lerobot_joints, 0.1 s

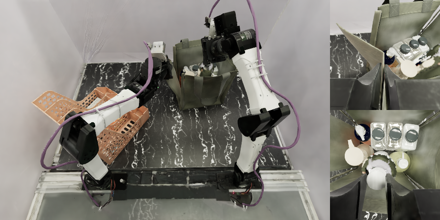R joints 17 113 138 -71 2 2, 443 -165 309, 67 18 -72, 26 -97 1, 30. L joints -38 98 80 8 -16 -19, 444 1 280, 92 -36 -16, -31 -91 27, 3. Camera -125 10 846, 51 2 -86, 0 -100 -2
{"right_j1.pos": 17.5, "right_j2.pos": 113.4, "right_j3.pos": 138.2, "right_j4.pos": -70.9, "right_j5.pos": 1.9, "right_j6.pos": 2.2, "right_grip.pos": 33, "left_j1.pos": -37.7, "left_j2.pos": 97.9, "left_j3.pos": 80.4, "left_j4.pos": 7.6, "left_j5.pos": -16.5, "left_j6.pos": -19.4, "left_grip.pos": 3}

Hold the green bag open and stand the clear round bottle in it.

{"right_j1.pos": 17.0, "right_j2.pos": 113.4, "right_j3.pos": 130.7, "right_j4.pos": -67.2, "right_j5.pos": 0.4, "right_j6.pos": 2.2, "right_grip.pos": 0, "left_j1.pos": -37.7, "left_j2.pos": 97.9, "left_j3.pos": 80.4, "left_j4.pos": 7.6, "left_j5.pos": -16.5, "left_j6.pos": -19.4, "left_grip.pos": 0}
